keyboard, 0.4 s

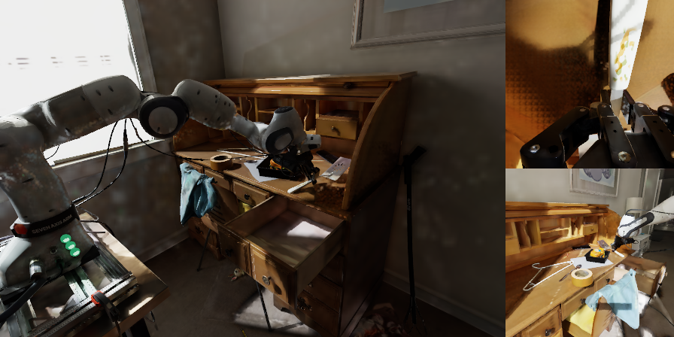R 221 458 946, 35 92 18, -45 0 89, 14. Camera 666, -3 38 93, 100 7 0

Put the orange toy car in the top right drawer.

> a11 r60 s3 q1 z24
